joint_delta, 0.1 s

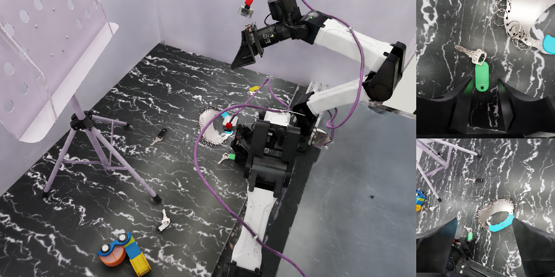R joints -10 49 54 -34 -32 10, 268 -255 264, 82 39 -43, 21 -89 -40, 92. L joints -80 127 92 -55 -44 -90, 168 -88 18, 68 13 -72, 19 -98 0, 43. Camera -4 472 844, 28 -55 -79, -89 -45 0

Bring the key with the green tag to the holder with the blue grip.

L506500490503512504499
